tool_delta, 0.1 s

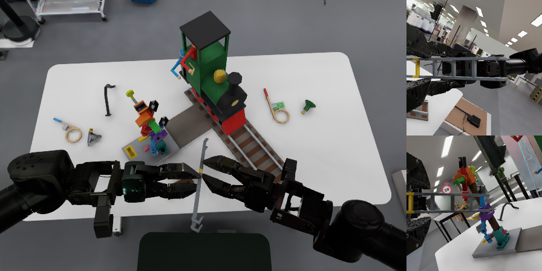R -5 627 173, -90 14 40, -9 86 -50, 44. L -23 607 140, 99 12 4, -9 86 -50, 31. Camera 856, -1 92 39, 100 1 0

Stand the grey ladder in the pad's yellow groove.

R500500477500500500501 L500500500500500500469
